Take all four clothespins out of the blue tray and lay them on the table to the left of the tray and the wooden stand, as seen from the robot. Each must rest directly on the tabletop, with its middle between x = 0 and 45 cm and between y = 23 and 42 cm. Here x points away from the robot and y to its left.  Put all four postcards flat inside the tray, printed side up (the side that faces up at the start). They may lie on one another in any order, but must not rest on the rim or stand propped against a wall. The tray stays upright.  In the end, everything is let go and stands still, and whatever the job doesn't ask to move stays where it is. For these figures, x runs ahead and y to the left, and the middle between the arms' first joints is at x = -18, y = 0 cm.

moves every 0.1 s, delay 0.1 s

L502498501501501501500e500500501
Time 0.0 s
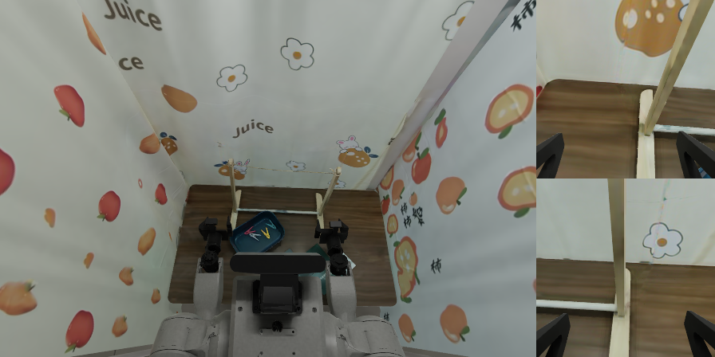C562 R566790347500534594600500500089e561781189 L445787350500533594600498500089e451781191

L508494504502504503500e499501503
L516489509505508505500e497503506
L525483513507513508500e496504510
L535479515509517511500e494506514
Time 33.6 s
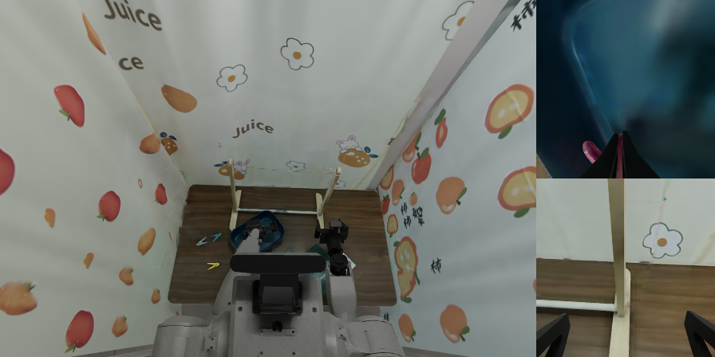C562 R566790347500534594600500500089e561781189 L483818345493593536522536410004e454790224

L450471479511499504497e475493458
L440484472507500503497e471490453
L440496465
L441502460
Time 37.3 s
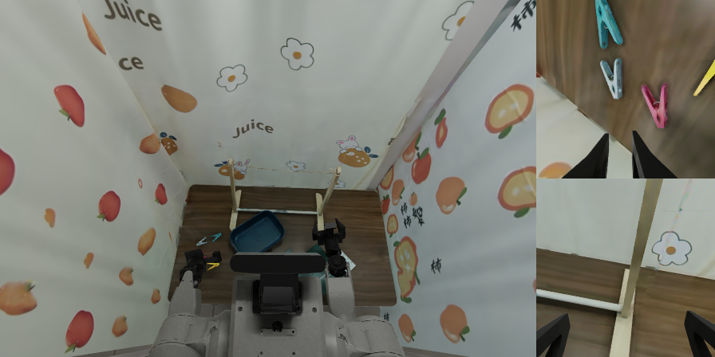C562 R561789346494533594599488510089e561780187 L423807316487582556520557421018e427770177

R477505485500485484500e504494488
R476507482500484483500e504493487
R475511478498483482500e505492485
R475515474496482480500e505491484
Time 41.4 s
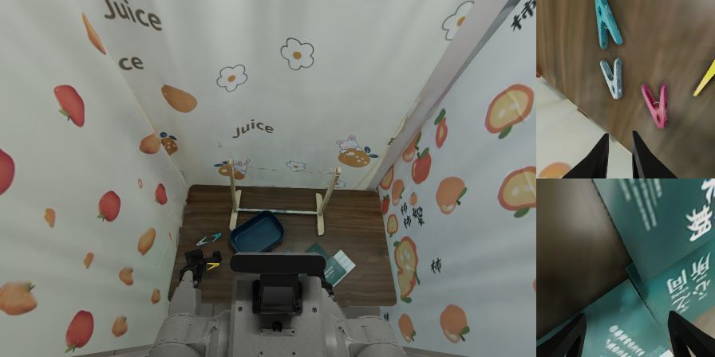C562 R552824293504591541481461590063e573765166 L423807316487582556520557421018e427770177

R499503500
R499504500
R505504496
R511504492498501501500
R522504483e523486489
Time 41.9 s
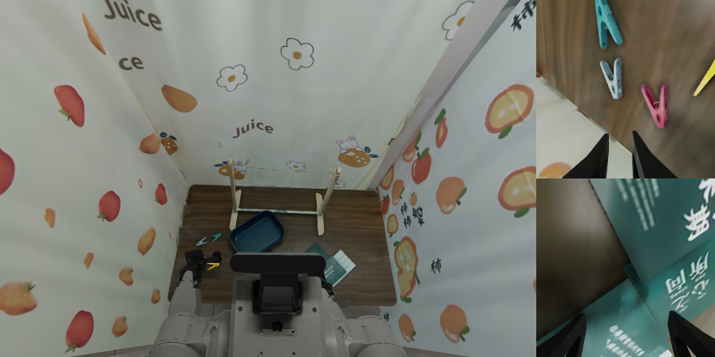C562 R552824293504591542482460590063e574765165 L423807316487582556520557421018e427770177

R531504476e531478483
R525504479
R524504478
R523504477
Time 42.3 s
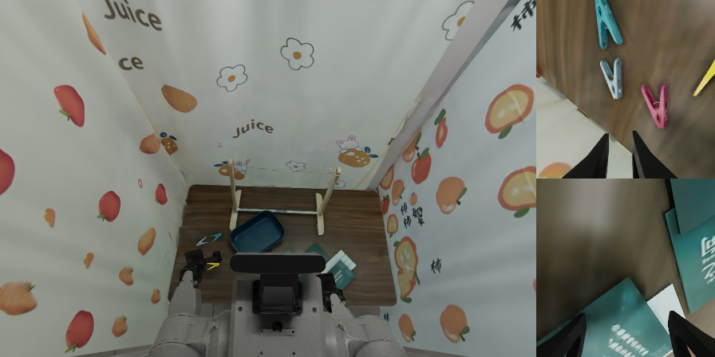C562 R562824288504591541482460590063e582758160 L423807316487582556520557421018e427770177

R524504478
R520504478
R516504482e515482489
R512495486e513485492
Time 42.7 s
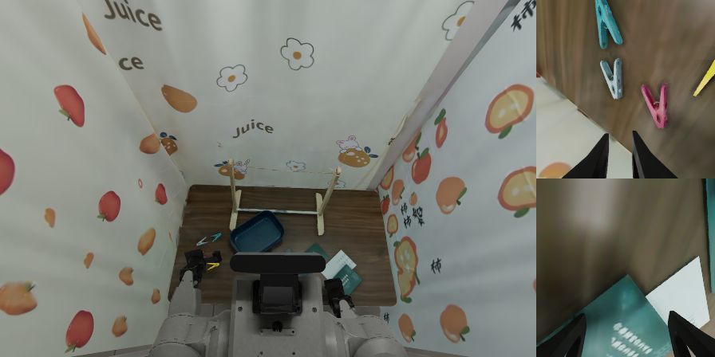C562 R570824282504591542483460590063e586752155 L423807316487582556520557421018e427770177

R506487490
R510488508499498502500
R516491523500498505500
R525496528500498504500
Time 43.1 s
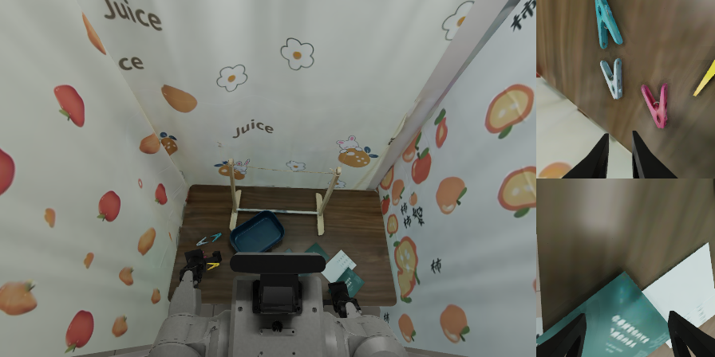C562 R572822278502592539483462591063e589748153 L423807316487582556520557421018e427770177

R516497522
R510498515500498502500e499512511
R509499512499498503500e496512510
R512500513
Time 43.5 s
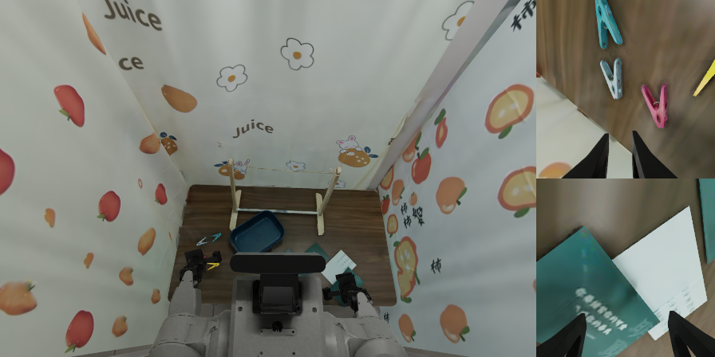C562 R579820287498592539481462590063e594753160 L423807316487582556520557421018e427770177

R508498514500499502500
R506498511
R507499509500499502500e494509506
R506499508e489510505
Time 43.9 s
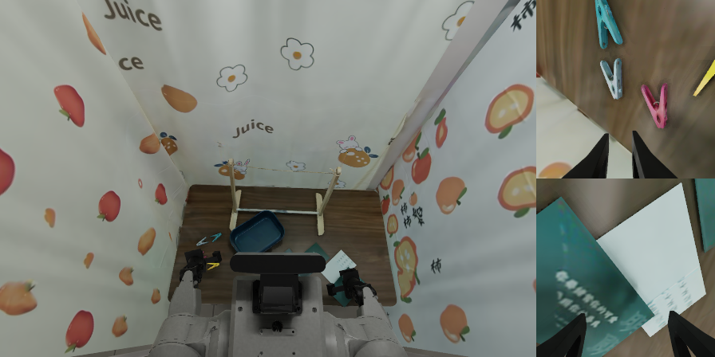C562 R584820291495593537481462591063e594757163 L423807316487582556520557421018e427770177

R504500507
R502500506500500502500
R504499506
R504499505e494506504
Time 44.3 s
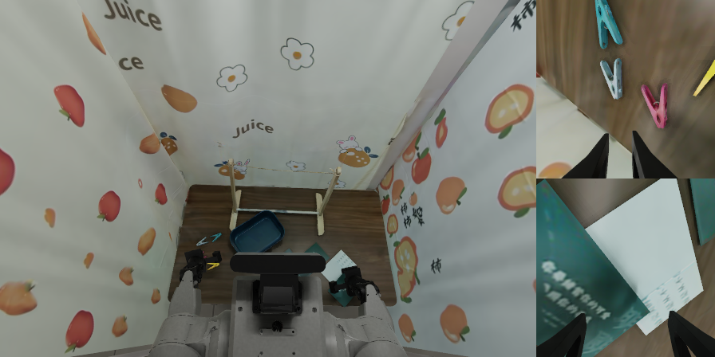C562 R585820293493593537482462591063e592759165 L423807316487582556520557421018e427770177

R501499503e493505502
R499500502
hold
hold
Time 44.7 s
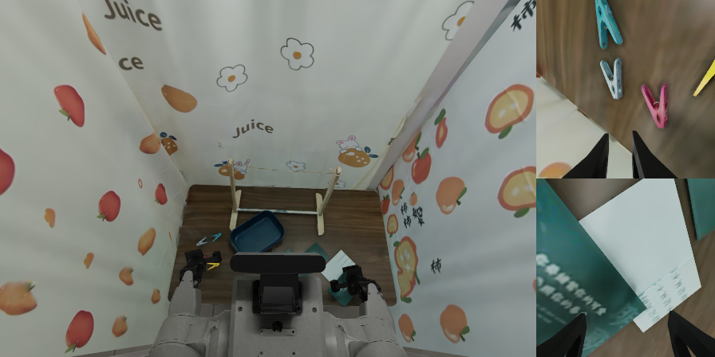C562 R586820294493592537482462591063e591760166 L423807316487582556520557421018e427770177

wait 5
R495503499500493500500
R491505498500487500500
R490507498500485500500
R493507498500487499500e509499504
R496509498499492500500e498503502
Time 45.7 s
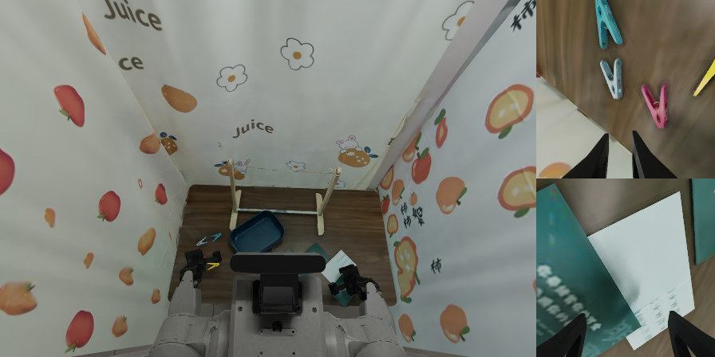C562 R583822294487592536468462587063e595760167 L423807316487582556520557421018e427770177

R497510499
R498508500
R499506501
R506506497500504500500
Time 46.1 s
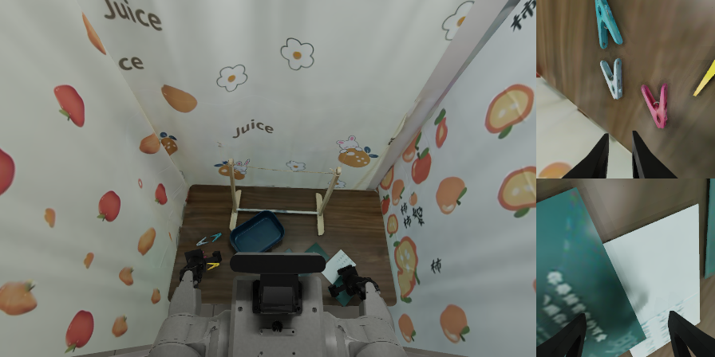C562 R582824294485593535464462585064e594760167 L423807316487582556520557421018e427770177

R513506494500507500500e480501492
R523506488499512500500e472500487
R529506483498515500500
R531506478498517500500
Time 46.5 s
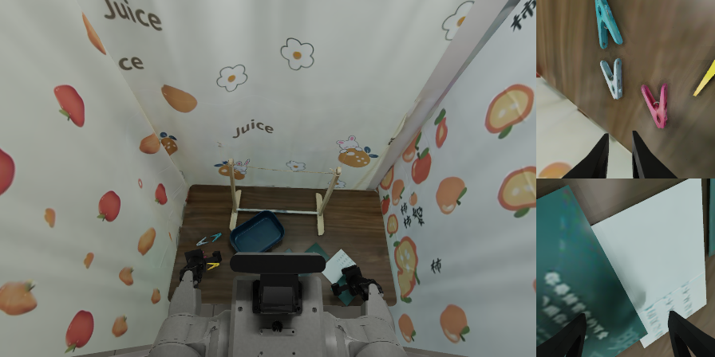C562 R588824293488592538473460587064e587761166 L423807316487582556520557421018e427770177

R534506477498518500500e465498486
R535505478498519500500e459502490
R533505479499520501500
R531504481499519501500
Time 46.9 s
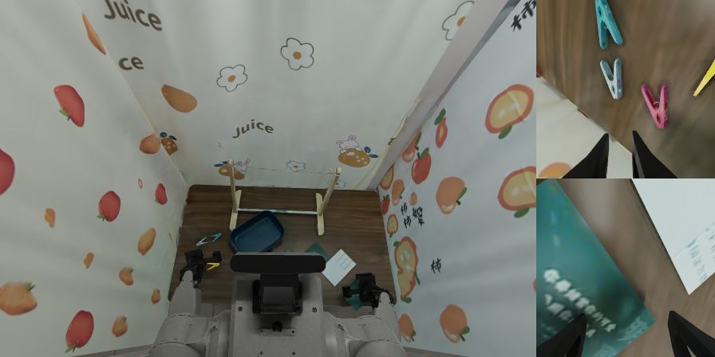C562 R602824287498592539494461592064e576761162 L423807316487582556520557421018e427770177

R531505481499518501500e466507502
R529505482498515501500e466509505
R521505485499513502500
R507496493499507501500
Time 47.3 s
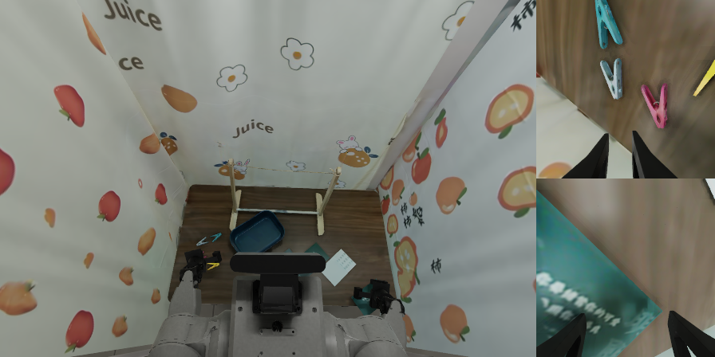C562 R614824280506592539515461591064e566763162 L423807316487582556520557421018e427770177

R503487495499503500500
R500487485502494500500e492488487
R498489474506486500500e490476475
R496497464505484501500
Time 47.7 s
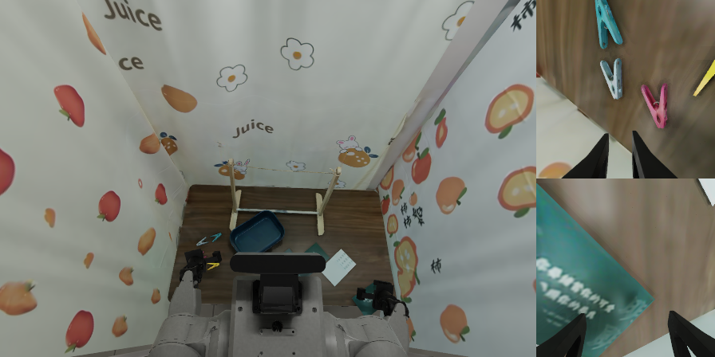C562 R615821279507592540515460590064e563763162 L423807316487582556520557421018e427770177

R496501463502487501500
R498499473502489500500e487484485
R500498485501494500500e481498498
R498498492502497501500
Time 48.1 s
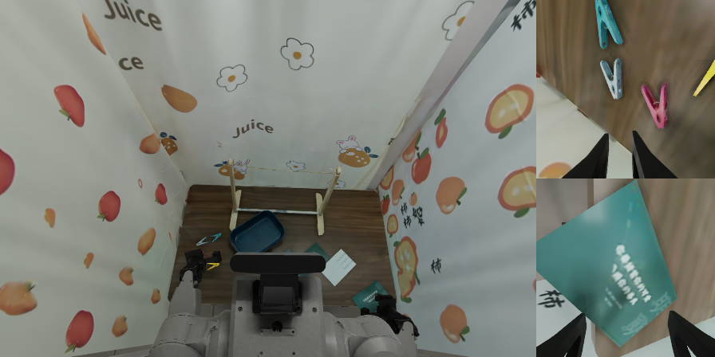C562 R615820266497589545495455589064e560752151 L423807316487582556520557421018e427770177

R495499493503495501500
R499498490502494500500
R502500486500495499500
R501499488501496500500e500492493
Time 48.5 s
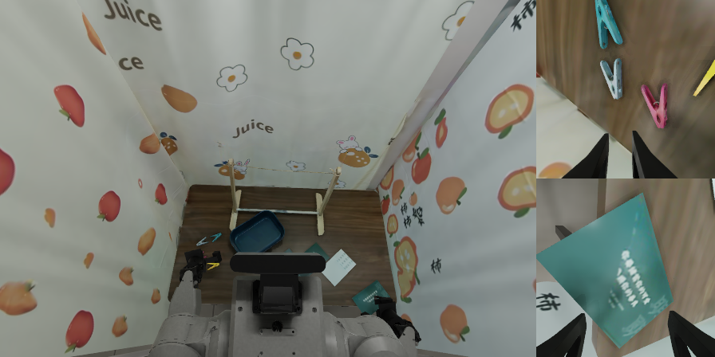C562 R613819264494587549491451587064e556751150 L423807316487582556520557421018e427770177

R500498491501496500500e497494496
R501499491501496500500
R499500492501497500500
R500501494
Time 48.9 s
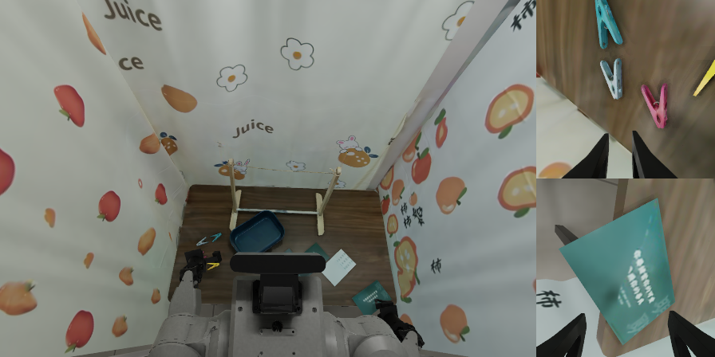C562 R613818261491586550485449585064e556749149 L423807316487582556520557421018e427770177

R500500497
hold
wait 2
R499510497
R496522496
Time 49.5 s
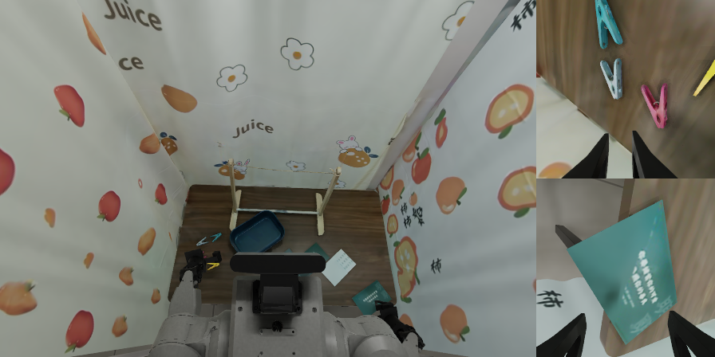C562 R613819261491586550485449585064e555749149 L423807316487582556520557421018e427770177

R494530495
R494530496e508498498
R497518501508501502500e504497497
R501509502514500503500
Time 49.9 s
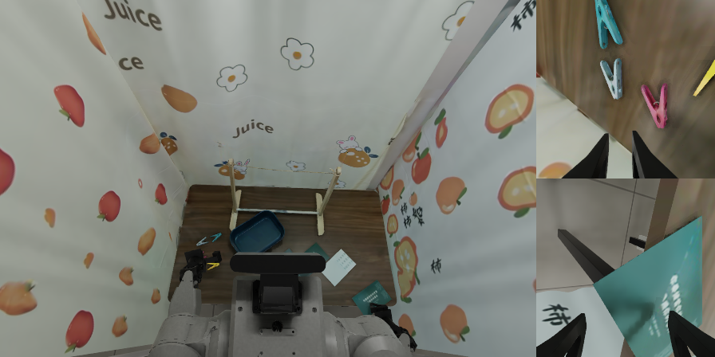C562 R610829260489585552485447583064e553750149 L423807316487582556520557421018e427770177

R504506496515501503500
R498509496515500504500
R497504499517500504500
R499501499517500504500
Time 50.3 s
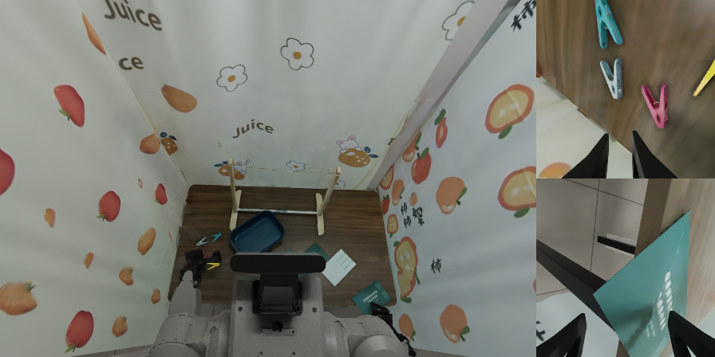C562 R611830261487572569487430570064e552749149 L423807316487582556520557421018e427770177

R500498499516501504500
R500498499516501504500
R500496501515500503500
R499497501513500503500
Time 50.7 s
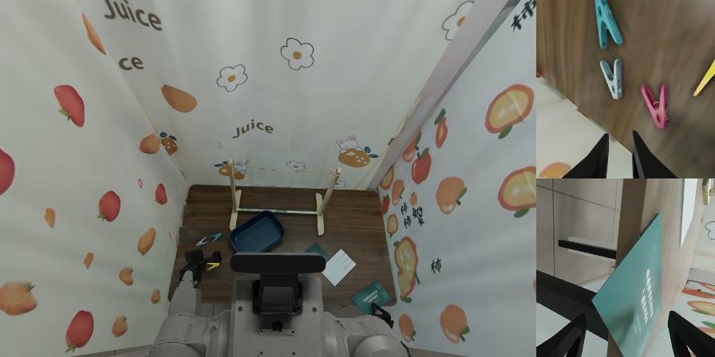C562 R610828261483549586492413548064e552749149 L423807316487582556520557421018e427770177

R501491505507500501500
R500487508
R499480507
R500473504
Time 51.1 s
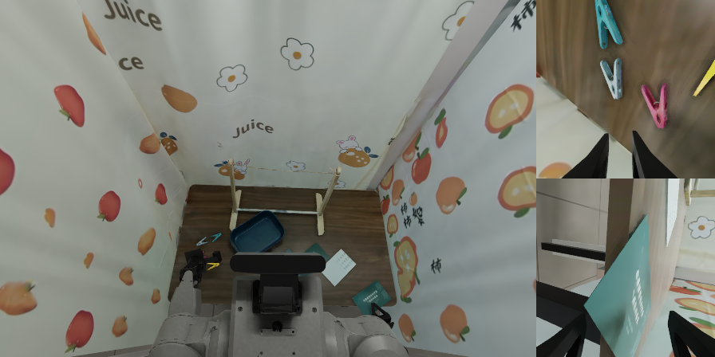C562 R610826263482542589493409541064e553749149 L423807316487582556520557421018e427770177

R499484500
R498495500
R498500501
hold
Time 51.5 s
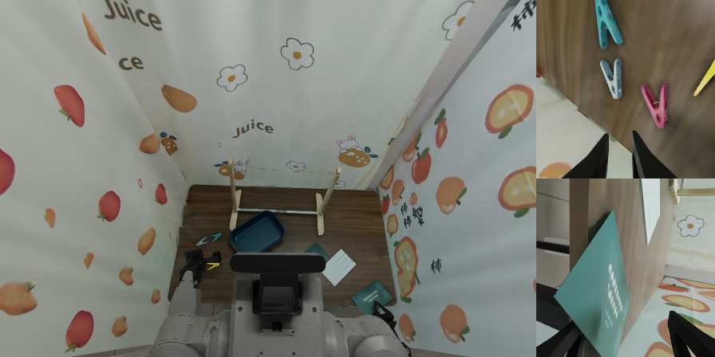C562 R610820264483541590493409540064e549749149 L423807316487582556520557421018e427770177

hold
R500500500501500501460
R500500500501500500460
R500500500500500500460
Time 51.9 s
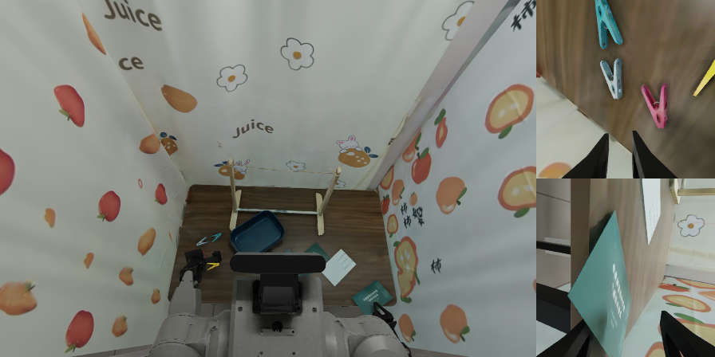C562 R610820263483541590493409540042e549749149 L423807316487582556520557421018e427770177

R500499501500500500470
R500499500500500500486
hold
hold
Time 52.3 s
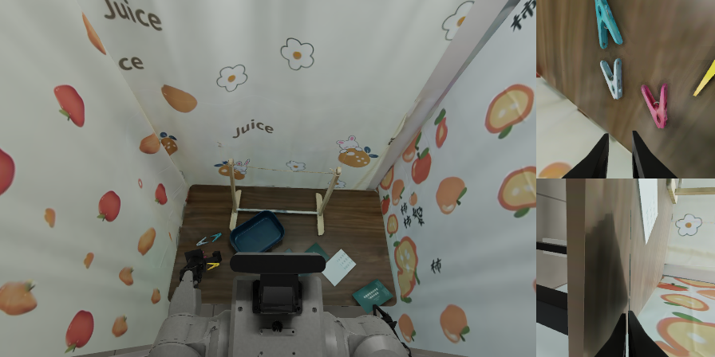C562 R610819264483540590494408539002e549749149 L423807316487582556520557421018e427770177

hold
R499488505
R497475510498500499499
R489465521494499498499
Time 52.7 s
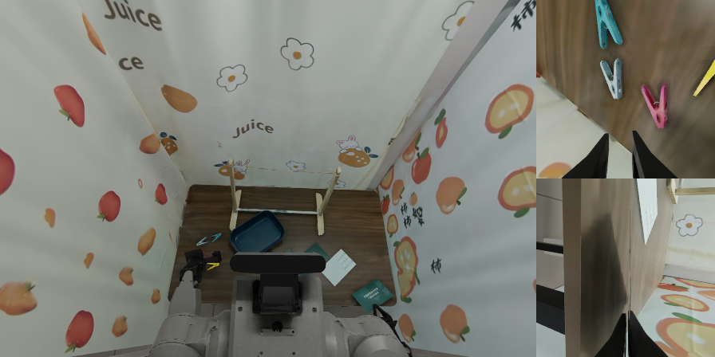C562 R611818264483542589493409541002e548749149 L423807316487582556520557421018e427770177

R481460529492498498499
R476456536490497498499
R475455538489497497499e517500497
R474455541489497497499e534500496
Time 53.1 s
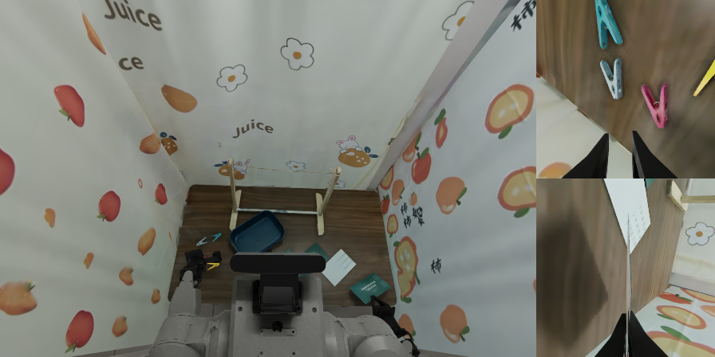C562 R604805273483557580489418556002e546749150 L423807316487582556520557421018e427770177

R474452542489496496499
R486468525494497497499
R494483513
R498498504
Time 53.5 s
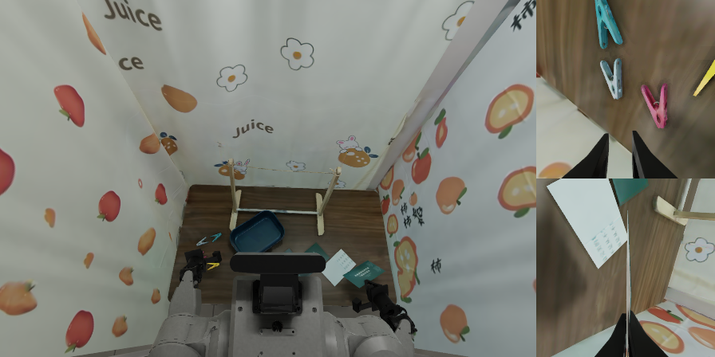C562 R597791285482567572483426565002e556750150 L423807316487582556520557421018e427770177

hold
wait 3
Re500501501
R498500503e501502502
R496501506e502504503
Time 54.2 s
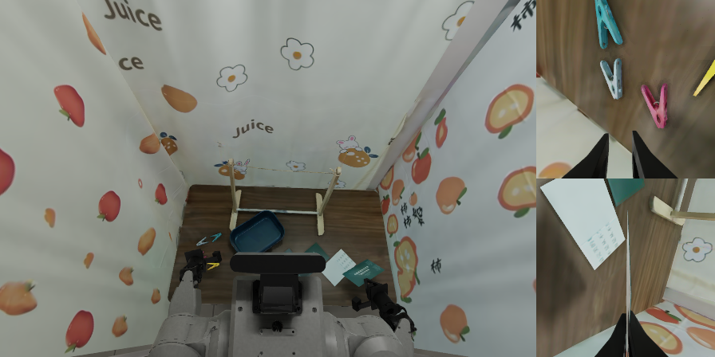C562 R597791285482567572484425565002e556751150 L423807316487582556520557421018e427770177

R494501509500500502499e502507505
R493502512e503510508
R491502516501499502499e504512510
R488502519502499502499e504513511
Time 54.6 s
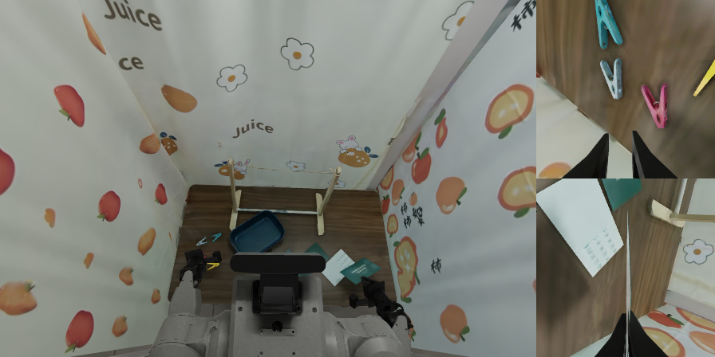C562 R594793288480566572486425565002e557753152 L423807316487582556520557421018e427770177

R487503521501499502499e504514513
R484503523501499503499e505516515
R483502525501499503499e505517517
R481501527502499503499e506518518
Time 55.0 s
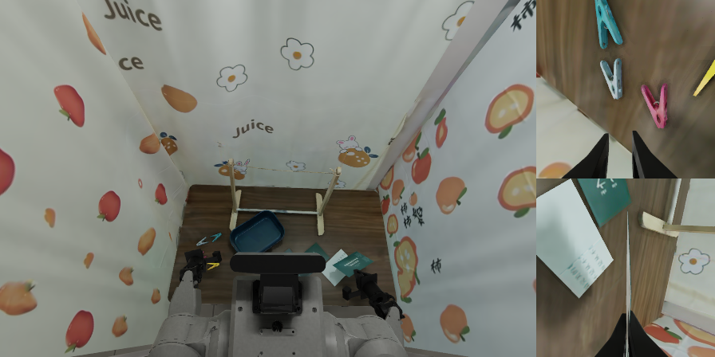C562 R588794296477565572489424564002e558759157 L423807316487582556520557421018e427770177

R479500529502498503499e506519520
R477500530501497503499e507520523
R475500531500497503499e507521525
R472498532501497503499e507521526
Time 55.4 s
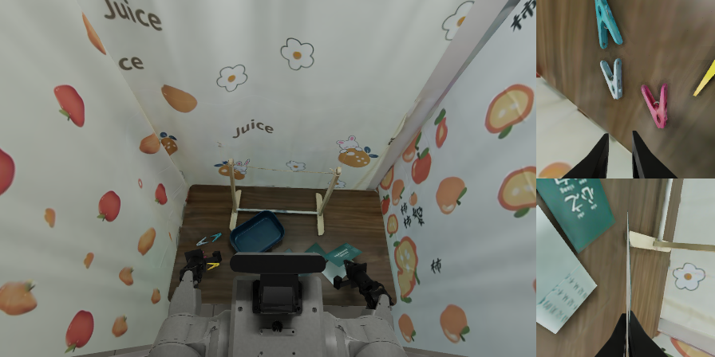C562 R579796306472564572491424564002e559765164 L423807316487582556520557421018e427770177

R471496533501497503499e507520527
R470496532501497503499e507520528
R469494533500496503499e508520530
R467493532500496502499e508520532
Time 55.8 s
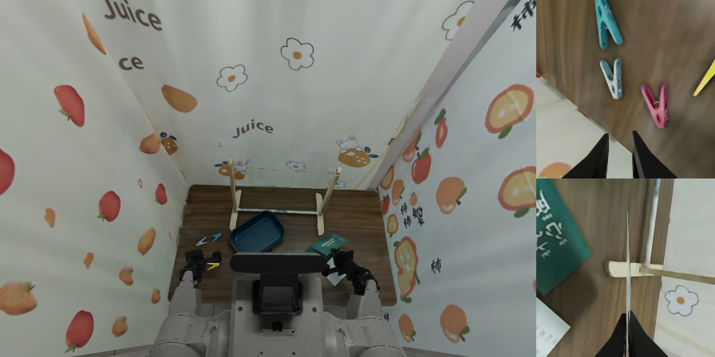C562 R566795318466562570493423564002e562773174 L423807316487582556520557421018e427770177

R465491532500495502499e508519533
R463490530500495502499e508518534
R464490529500495501499e509517535
R464489527500494501499e509516536
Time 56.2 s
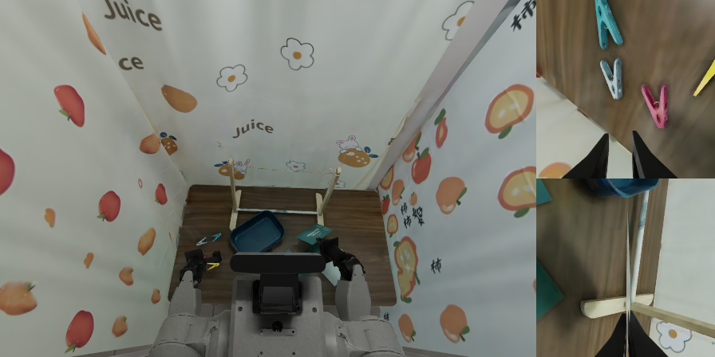C562 R551793329459562567492424565002e564780187 L423807316487582556520557421018e427770177

R464489525499494500499e509515537
R463488524499494500499e509513538
R462486522500494499499e509512538
R464487520499494498499e510511539
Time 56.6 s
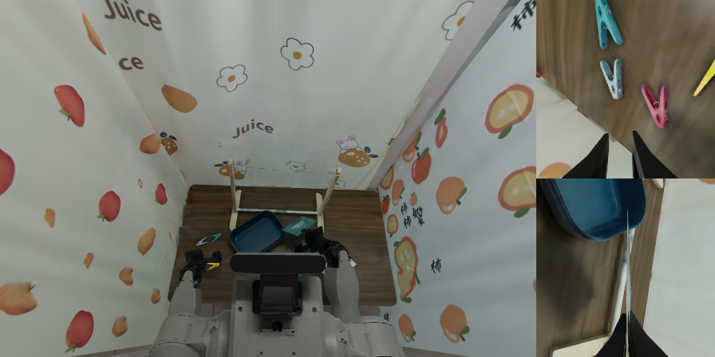C562 R535790337453563561487426566002e567785200 L423807316487582556520557421018e427770177

R466488517499494498499e510509539
R467488516499494497499e510508539
R468488513499494496499e509506539
R469489511499493496499e509505539
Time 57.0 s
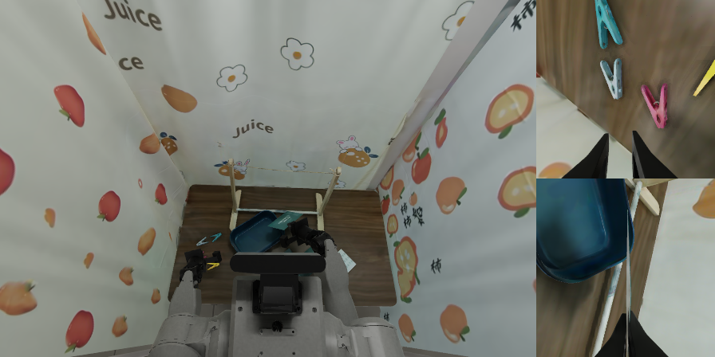C562 R522787342450566556481428567002e570788212 L423807316487582556520557421018e427770177

R472489510499494496499e510504538
R474491508498495495499e510502538
R475492506498495495499e510501537
R478492506499495494499e509500536
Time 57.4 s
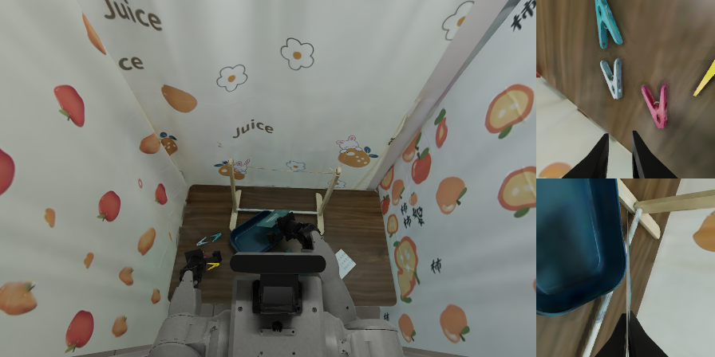C562 R509784344449571549471432568002e573789225 L423807316487582556520557421018e427770177

R480494504499495494499e509499534
R482495503499495494499e509498533
R485496502499496494499e509497532
R487497502499497493499e509496531
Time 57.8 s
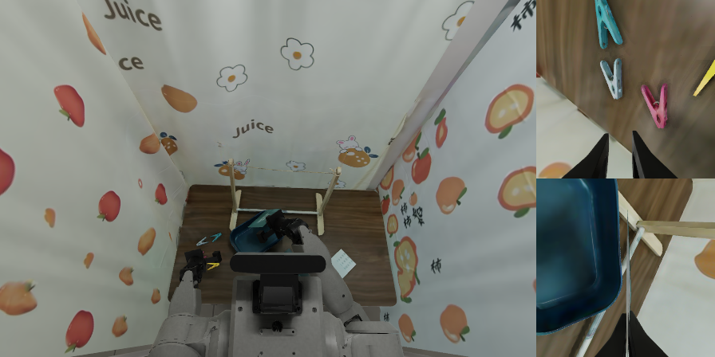C562 R498782344451576542460438567002e576789239 L423807316487582556520557421018e427770177

R489497501499497493499e509495529
R491498502499497494499e508495528
R493499502500497494499e508494526
R495501501499498494499e508494524
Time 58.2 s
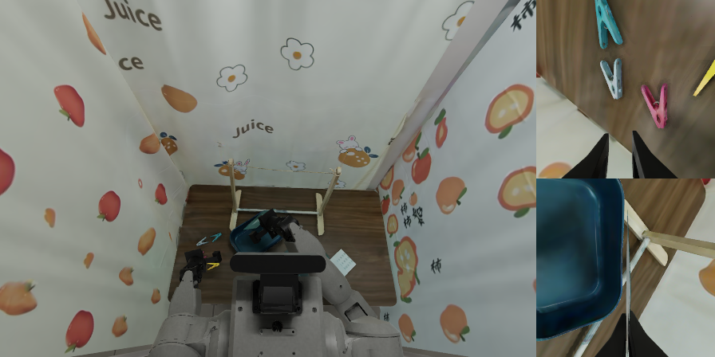C562 R493782343456581537452443567002e579787249 L423807316487582556520557421018e427770177

R495500500499498494499e507494522
R497500501500499494499e506494520
R498500501500499495499e506494518
R499501501500499495499e506495516
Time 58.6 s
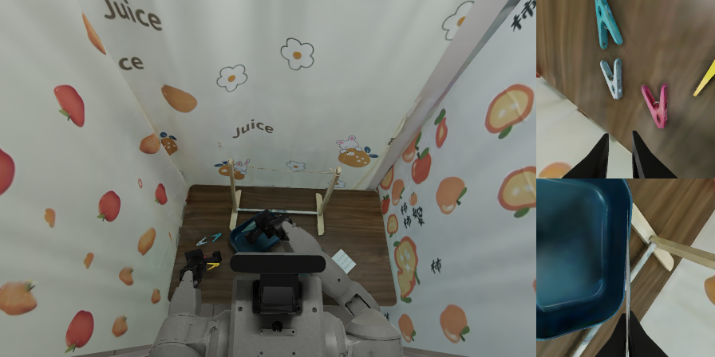C562 R490782342460585535447448567002e581785256 L423807316487582556520557421018e427770177

R500501502500499496499e505495514
R501500502500499497499e505496512
R501500501500500497499e504496509
R502501501e503497507
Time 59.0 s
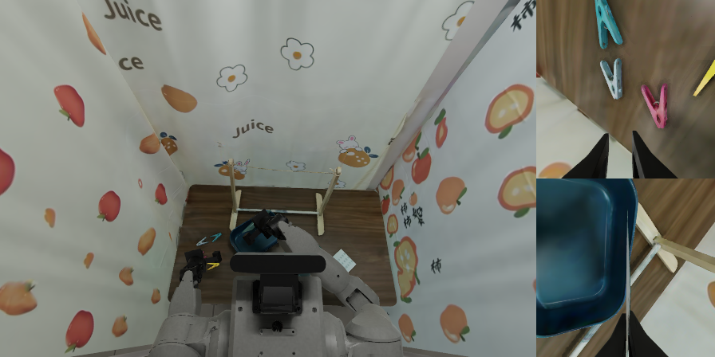C562 R489783341464587534443451566002e583784261 L423807316487582556520557421018e427770177

Re502498504
R502500502e502499502
R502500502
R502499502
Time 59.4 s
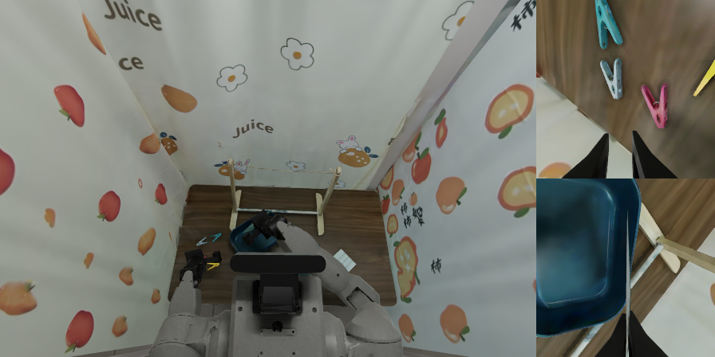C562 R489783341465588533442452566002e583783262 L423807316487582556520557421018e427770177

hold
hold
hold
hold
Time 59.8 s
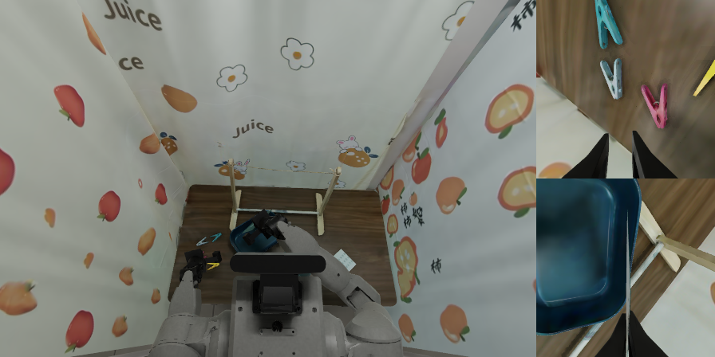C562 R489783341466588533442452566002e584783263 L423807316487582556520557421018e427770177

hold
R498513503494499494509
R497526506488499489500
R494530510487500488500
R491524510489500491500e491489534
R492521506494500495500e503489527
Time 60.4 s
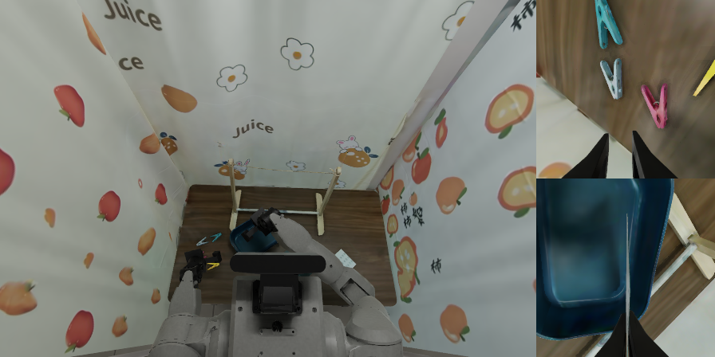C562 R490792344477595522438469572002e579782269 L423807316487582556520557421018e427770177

R497518508
R500514507
R494515496e504497505
R488514490e504496507
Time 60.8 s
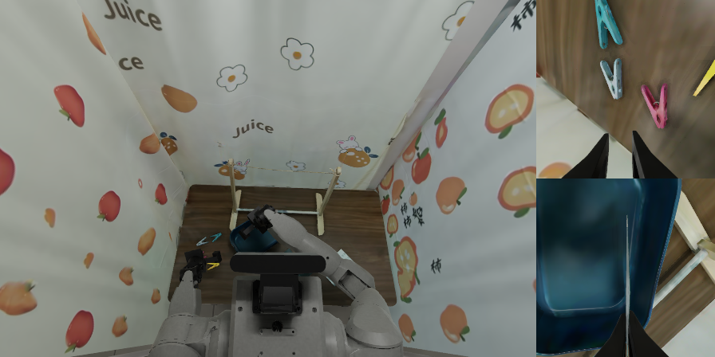C562 R487799346481597517437474573002e580779276 L423807316487582556520557421018e427770177

R487511490
R495504499
R494505497
R492507494e503495509
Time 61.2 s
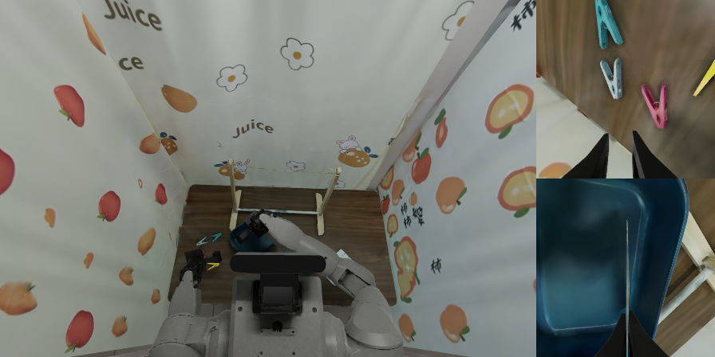C562 R483803343481597517436475573003e581778277 L423807316487582556520557421018e427770177

R490508493e504494511
R495505497
R500503502
R498505498
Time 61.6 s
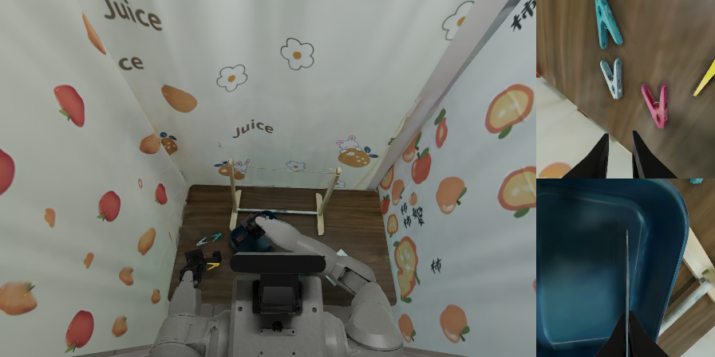C562 R480805341481597517436475573003e581777279 L423807316487582556520557421018e427770177

R495506496e504495509
R494507495e504493511
R496505497
R501501503
